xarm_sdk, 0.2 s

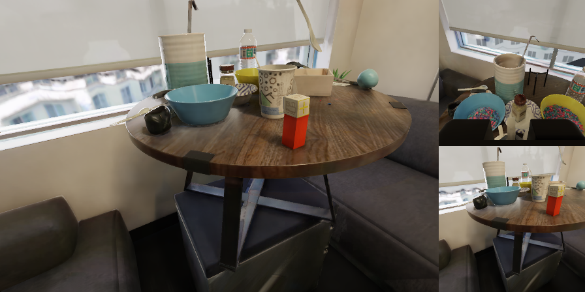R 520 81 247, 92 30 -27, 32 -95 2, 8. Camera 207 493 189, 74 -48 -47, -57 -82 -6
arm.set_servo_cartesian([519.5, 80.9, 246.8, 174.8, -74.6, 23.8])
arm.set_gripper_position(98)

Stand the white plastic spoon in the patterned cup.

arm.set_servo_cartesian([542.4, 87.9, 256.7, 182.2, -85.1, 11.4])
arm.set_gripper_position(0)
